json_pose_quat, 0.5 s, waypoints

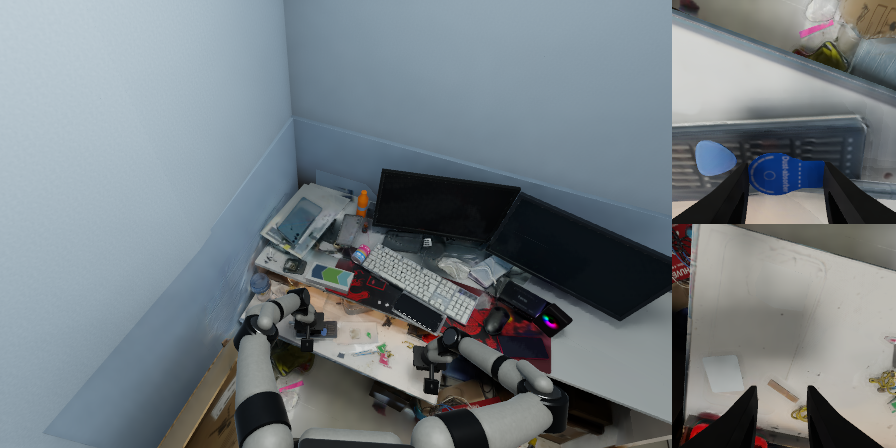R 326 -269 98, 0 -1 -100, 9 100 -1, 26. L 443 131 59, 0 0 -100, -2 100 0, 40. Camera -56 48 1259, 65 1 -76, 5 -100 3
{"right": {"position": [0.326, -0.269, 0.098], "rotation": [0.001, 0.045, 0.999, -0.003], "gripper": 0.026}, "left": {"position": [0.443, 0.131, 0.059], "rotation": [0.001, -0.011, 1.000, 0.001], "gripper": 0.040}}

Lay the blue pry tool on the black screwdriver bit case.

{"right": {"gripper": 0.027}, "left": {"position": [0.454, 0.157, 0.048], "rotation": [0.000, -0.024, 1.000, 0.000], "gripper": 0.036}}
